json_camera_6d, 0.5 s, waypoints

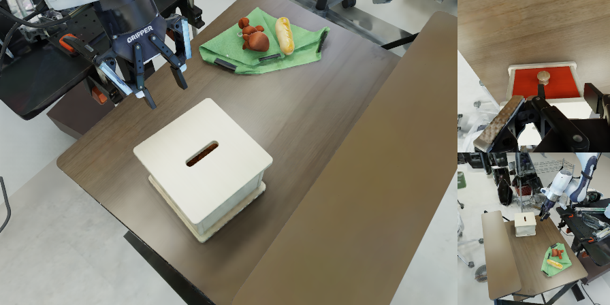R -98 -94 507, 25 68 69, 77 -57 28, 55. Camera 535, 1 -45 -89
{"arm": {"position": [-0.098, -0.094, 0.507], "rotation": [-0.585, -0.466, 0.664, 0.773, -0.569, 0.281], "gripper": 0.055}}

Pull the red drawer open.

{"arm": {"position": [-0.110, -0.076, 0.504], "rotation": [-0.614, -0.471, 0.634, 0.755, -0.584, 0.297], "gripper": 0.055}}
